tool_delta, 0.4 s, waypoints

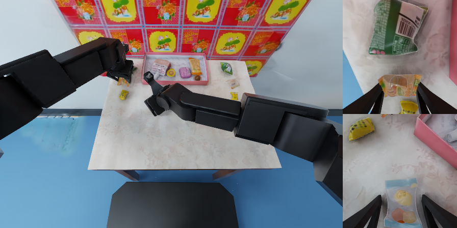R -52 504 339, -39 82 42, 73 -1 68, 61. L -193 498 448, 1 100 8, 99 0 -16, 46. Base. Camera 518, 1 87 49, 100 -2 0

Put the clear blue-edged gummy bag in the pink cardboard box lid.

R500500500500500500439 L497504506500499500515
